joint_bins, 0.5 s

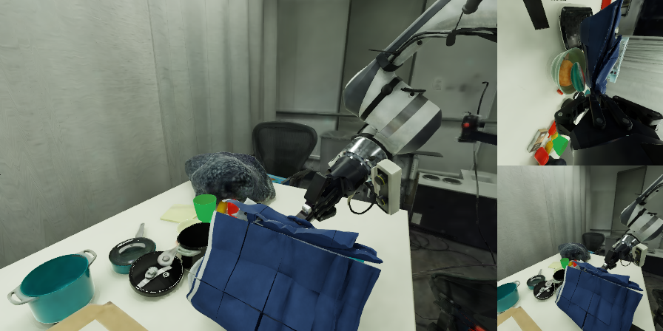R joints -21 3 3 -142 78 119 -57, 510 30 190, 39 77 -51, 9 51 85, 9. Camera 376 442 449, 50 -80 -32, -85 -53 -1

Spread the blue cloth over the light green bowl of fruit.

115 157 121 139 129 105 108 0
